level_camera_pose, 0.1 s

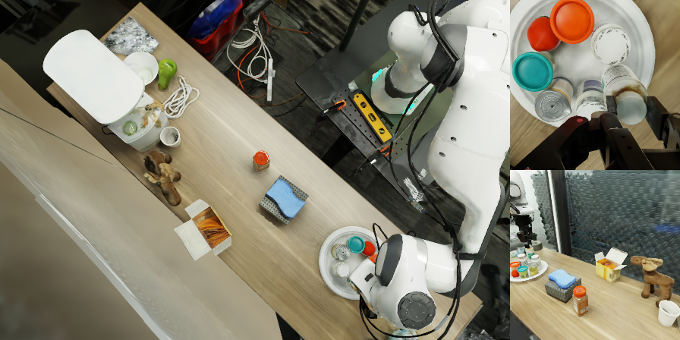R 289 1024 -122, 1 100 1, -4 1 -100, 27. Camera 1165, 0 98 19, 100 0 0
R572756219501600501496501400027

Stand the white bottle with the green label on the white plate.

R572762218500600499495499400000
